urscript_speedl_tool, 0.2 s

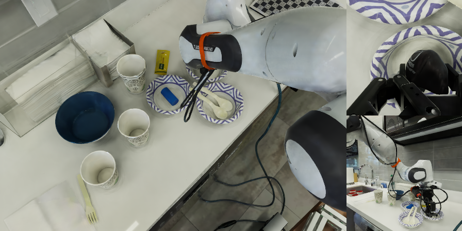R 113 719 563, -2 99 14, -100 -2 1, 53. Camera 759, 0 89 46, 100 0 0

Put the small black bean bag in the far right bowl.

speedl(in_tool([0.000, 0.001, 0.001, 0.00, -0.01, 0.00]), a=5)
rq_move(53)
